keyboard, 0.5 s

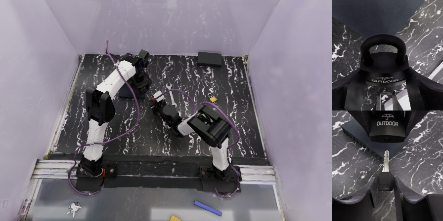R -79 848 489, -60 12 79, 79 -6 61, 25. L -135 833 564, -10 97 23, 80 -6 59, 55. Camera 929, 0 89 46, 100 0 0

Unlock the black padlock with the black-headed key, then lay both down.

R> a6 r2 w9 x25 L> x42
